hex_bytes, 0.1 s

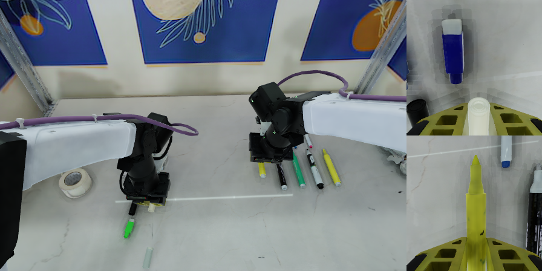R 156 516 398, -6 95 31, 100 7 -3, 14. L -125 544 284, 3 100 -2, 100 -3 -7, 13. Camera 560, 0 73 68, 100 0 0

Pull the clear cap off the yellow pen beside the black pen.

80F7FC7F280E801803FFF80A8068057F9811800FFF
